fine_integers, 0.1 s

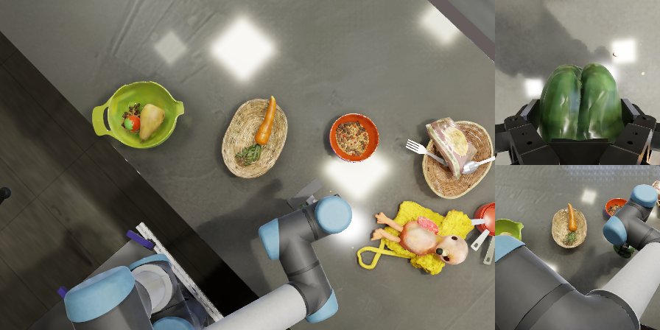R 467 -53 94, 0 0 -100, 99 -11 0, 70. Camera 333 63 1367, 9 8 -99, 69 -72 0
46685,-5318,9387,23395,20944,38,7025

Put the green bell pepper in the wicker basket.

46829,-5202,9486,23436,20897,47,3073
